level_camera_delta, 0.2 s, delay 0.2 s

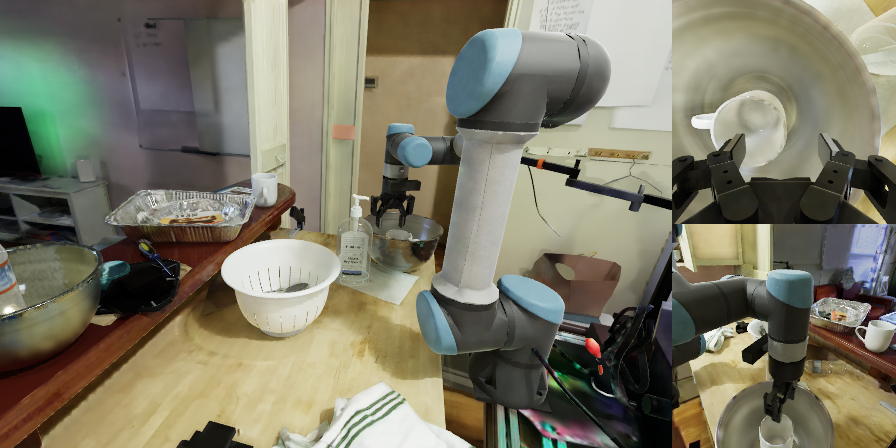R 187 387 979, 0 100 0, -97 0 -23, 65. Camera 529, 1 37 93, 100 -4 0

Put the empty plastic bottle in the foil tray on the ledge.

R501462501500500500520
